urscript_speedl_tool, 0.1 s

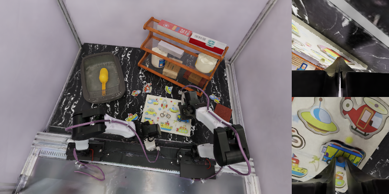R 231 945 380, -11 92 37, 97 3 22, 13. L 16 960 339, 28 87 41, -85 42 -30, 0. Camera 975, 1 88 48, 100 -1 0

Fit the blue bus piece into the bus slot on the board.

speedl(in_tool([0.000, 0.008, 0.006, 0.00, 0.00, 0.00]), a=5) # right
rq_move(255) # right
speedl(in_tool([0.000, 0.000, 0.000, 0.00, 0.00, 0.00]), a=5) # left
rq_move(255) # left
